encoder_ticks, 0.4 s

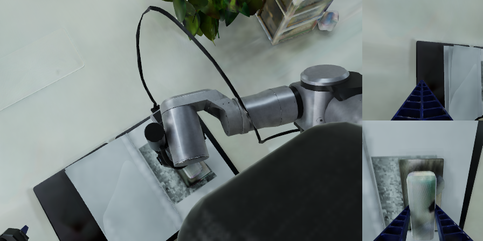R joints -46 -27 60 -101 -42 91 -20, 281 -60 37, 9 0 -100, 4 -100 0, 43. L joints 7 36 20 -113 59 81 87, 320 346 111, 43 -29 -86, 3 -94 34, 0. Camera 151 29 896, 24 -15 -96, -54 -84 0
1520,1738,2730,902,1573,3086,1818,43,2126,2453,2279,768,2721,2968,3039,0

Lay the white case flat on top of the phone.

1520,1738,2730,902,1573,3086,1820,66,2126,2453,2279,768,2721,2968,3039,0
